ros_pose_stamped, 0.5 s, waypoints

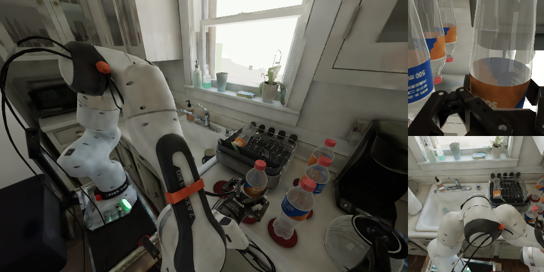R 350 -480 166, 99 -1 12, 1 100 0, 66. Camera 0 -594 563, 58 61 -54, 73 -69 0
pose: {position: {x: 0.3497, y: -0.4802, z: 0.1656}, orientation: {x: 0.003, y: 0.664, z: -0.002, w: 0.748}}
gripper: {position: 0.0656}

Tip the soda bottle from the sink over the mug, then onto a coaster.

pose: {position: {x: 0.3492, y: -0.4797, z: 0.1619}, orientation: {x: 0.005, y: 0.663, z: 0.000, w: 0.749}}
gripper: {position: 0.0846}
